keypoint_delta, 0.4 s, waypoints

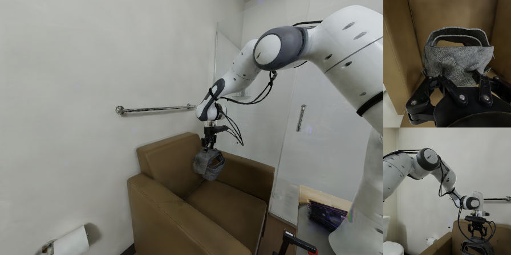R 128 326 788, 3 100 -2, -70 0 -72, 66. Camera 396, 0 21 98, 100 -2 0

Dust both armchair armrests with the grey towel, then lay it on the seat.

R451543464484499475535501526
